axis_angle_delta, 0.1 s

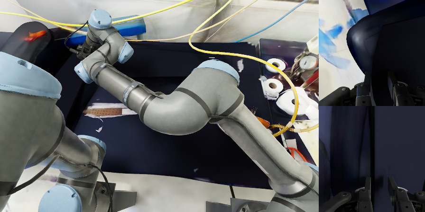R 615 454 90, 4 52 -85, 7 85 52, 27. L 151 638 96, 0 0 -100, 91 -41 0, 27. Camera 72 1 758, 44 10 -89, 11 -99 -6

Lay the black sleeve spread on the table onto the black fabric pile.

right position: -0.6 -2.2 3.6; rotation: 0.75 -0.64 0.16 0.1; gripper: 3.5
left position: 0.1 -0.1 4.3; rotation: 0.88 -0.21 0.42 0.2; gripper: 3.5
